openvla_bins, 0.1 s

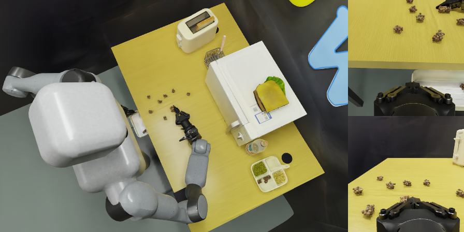R -2 -57 1415, -49 -74 45, 86 -50 12, 0. L -233 -24 1465, 63 -6 77, 41 87 -27, 1. Camera 1361, 0 -25 -97

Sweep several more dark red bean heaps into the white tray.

123 128 128 128 128 128 0 128 127 128 128 128 128 0
